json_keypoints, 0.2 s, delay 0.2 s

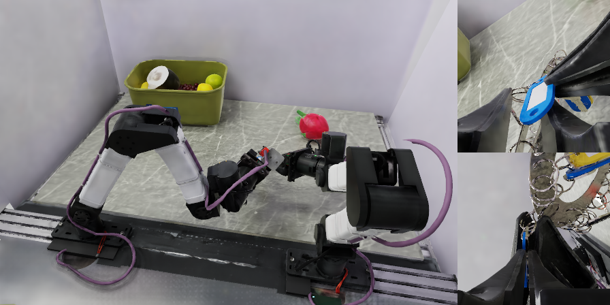R 231 -135 142, 54 79 -30, -39 -8 -92, 3. L 237 -96 133, 95 -30 9, -21 -83 -52, 23. Camera -452 -143 705, 77 14 -62, 17 -98 0
{"right": {"points": [165.7, -229.2, 177.8, 235.4, -133.9, 153.1, 226.2, -135.7, 131.6]}, "left": {"points": [122.6, -60.4, 122.0, 232.3, -113.9, 121.6, 241.3, -77.9, 143.9]}}

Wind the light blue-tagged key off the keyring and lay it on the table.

{"right": {"points": [166.7, -229.1, 179.7, 236.6, -134.5, 153.9, 228.9, -136.0, 135.4]}, "left": {"points": [122.6, -60.5, 121.9, 233.3, -109.5, 124.3, 240.2, -82.5, 141.2]}}
